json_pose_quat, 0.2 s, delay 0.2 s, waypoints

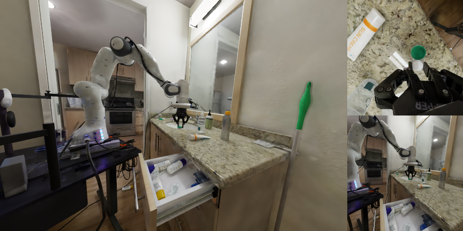R 444 409 55, 1 -2 -100, -94 -33 0, 32. Camera 829 -219 232, -58 80 -13, 80 59 5
{"arm": {"position": [0.444, 0.409, 0.055], "rotation": [0.006, 0.817, -0.577, 0.008], "gripper": 0.032}}

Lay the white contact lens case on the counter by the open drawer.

{"arm": {"position": [0.453, 0.423, 0.013], "rotation": [0.000, 0.824, -0.567, 0.000], "gripper": 0.000}}
